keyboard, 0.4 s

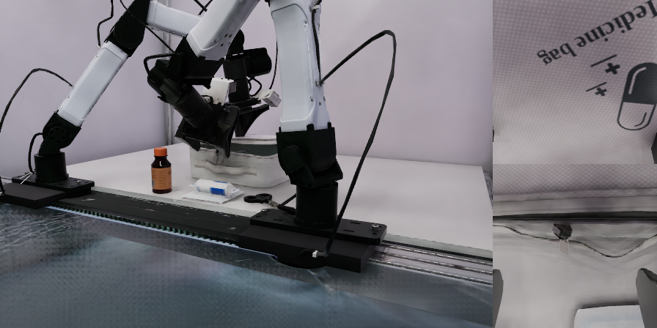R -78 140 924, 35 52 78, 87 14 -48, 74. L -33 130 1067, 17 98 9, 43 1 -90, 85. Camera 237, 0 19 98, 100 0 0

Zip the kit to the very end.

R> d1 f7 w14 q2 x47 L> a1 f3 s1
